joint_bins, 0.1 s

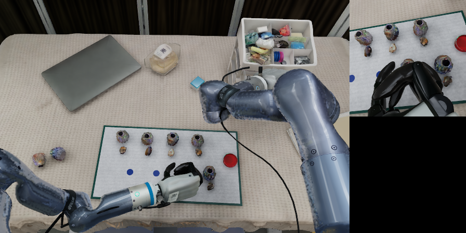R joints 87 -93 13 -63 49 85 -80, 477 -292 139, -6 -9 -99, 83 -56 0, 31, tips -16 96 114, -31 126 134, -30 80 81, -46 82 72, -61 84 62. L joints -48 -108 2 -82 96 50 97, 297 -40 58, 65 -2 -76, -15 -98 -11, 52, tips 24 92 119, 42 137 132, 35 83 75, 52 79 71, 66 78 58. Camera 9 -4 871, 49 -1 -87, 0 -100 1

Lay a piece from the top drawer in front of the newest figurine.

128 128 128 129 128 128 128 33 129 129 126 128 126 127 128 128 128 128 128 128 128 128 128 128 129 127 126 127 127 129 153 128 128 128 128 128 128 128 128 128 128 128 128 128 128 128
